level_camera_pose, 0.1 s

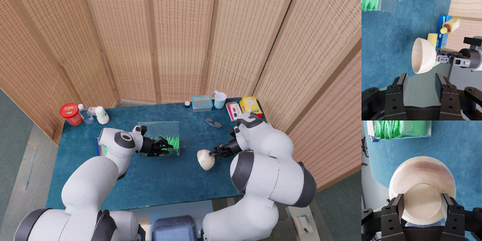R 196 1050 496, -77 62 -12, 62 78 6, 46. L -49 956 480, 83 55 9, 52 -82 23, 36. Camera 1228, 1 82 57, 100 -2 0
R549762374423562488562578506046 L488739370583555509552418523036

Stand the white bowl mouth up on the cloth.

R543757373412547489546588505006 L490740368588546511543412517036
